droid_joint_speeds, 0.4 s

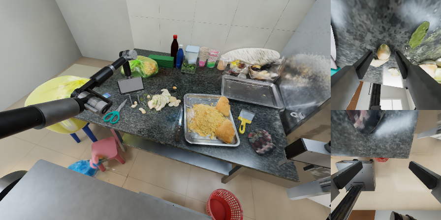R joints 128 -72 -84 -108 17 145 -2, 463 -424 103, 3 -2 -100, 2 -100 2, 82. L joints -147 -86 110 -36 -34 107 -46, 691 393 15, -30 -22 -93, 59 -81 0, 38. Torso joints 530. Base. Head 16 50. Camera 141 20 658, 63 19 -75, 28 -96 0

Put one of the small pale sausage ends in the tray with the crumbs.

[0.00, 0.00, 0.00, 0.00, 0.00, 0.00, 0.00, 0.00, 0.00, 0.00, 0.00, 0.00, 0.00, 0.00, 0.00, 0.60, 0.000, 0.000, 0.000, 0.000, 0.00, 0.00]
